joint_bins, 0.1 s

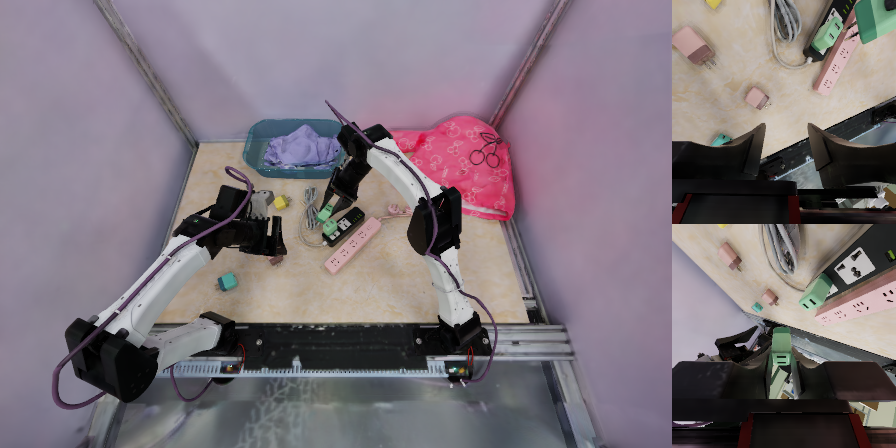R joints 31 132 130 -80 -35 49, 328 25 168, -21 56 -80, -33 -81 -48, 27. L joints -20 65 53 -48 13 -12, 222 174 143, 38 -38 -84, -27 -92 29, 65. Camera -107 -21 856, 49 3 -87, 0 -100 -3

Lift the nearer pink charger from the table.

128 131 135 123 139 137 34 124 133 129 127 118 113 194
